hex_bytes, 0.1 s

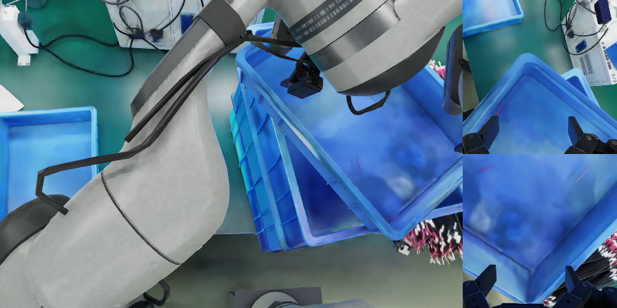R 435 564 225, 13 99 -2, 25 -1 97, 85. L 153 565 332, -22 94 24, 25 -18 95, 85. Camera 1167, 9 96 28, 100 -9 0

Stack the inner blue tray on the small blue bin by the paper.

83787480781882E8BF1EF7D77907E880878F8C0203
